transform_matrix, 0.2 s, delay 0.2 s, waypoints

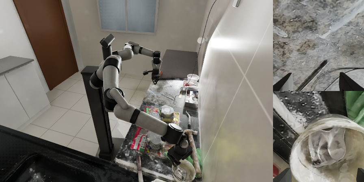R 478 -480 116, 7 -6 -100, 75 67 2, 58. L 365 221 146, 0 -1 -100, 0 100 -1, 42. Base. Camera 309 -890 803, -8 82 -56, 100 10 0
right matrix: -0.662 0.747 0.071 0.478 0.744 0.665 -0.057 -0.480 -0.090 0.015 -0.996 0.116; gripper: 0.058
left matrix: -1.000 0.003 -0.002 0.365 0.003 1.000 -0.005 0.221 0.002 -0.005 -1.000 0.146; gripper: 0.042
base: 0.000 0.000 0.000

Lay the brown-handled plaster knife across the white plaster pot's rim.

right matrix: -0.558 0.830 0.017 0.420 0.828 0.558 -0.046 -0.476 -0.048 -0.012 -0.999 0.103; gripper: 0.052
left matrix: -1.000 0.000 -0.008 0.365 0.000 1.000 -0.011 0.221 0.008 -0.011 -1.000 0.146
